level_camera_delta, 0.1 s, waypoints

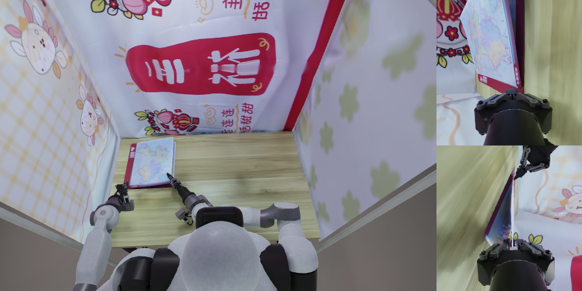R -252 1147 570, -63 20 75, -27 -96 2, 16. L -469 1195 551, -5 61 79, 4 80 -60, 0. Camera 1203, 0 84 55, 100 0 0

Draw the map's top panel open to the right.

R497491501505502500499 L501504499499500500500
